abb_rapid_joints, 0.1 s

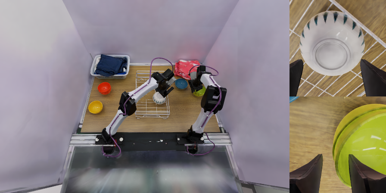R joints -11 113 87 -48 1 -29, 397 -401 67, 27 -7 -96, 27 -95 15, 34. L joints -50 136 139 -68 0 0, 333 -97 134, 26 -31 -91, -77 -64 0, 75. Camera -165 49 952, 49 -1 -87, -1 -100 1
T_ROB_R: MoveAbsJ [-11.0,113.1,86.9,-47.5,1.3,-28.5], vmax, fine, tool0;
T_ROB_R: g_MoveTo 34.0;
T_ROB_L: MoveAbsJ [-50.5,136.5,138.8,-68.2,-0.2,-0.4], vmax, fine, tool0;
T_ROB_L: g_MoveTo 74.7;

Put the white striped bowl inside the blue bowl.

T_ROB_R: MoveAbsJ [-11.0,112.6,87.7,-48.2,0.9,-28.5], vmax, fine, tool0;
T_ROB_L: MoveAbsJ [-50.5,134.4,132.9,-63.5,-0.1,-0.6], vmax, fine, tool0;
T_ROB_L: g_MoveTo 74.2;
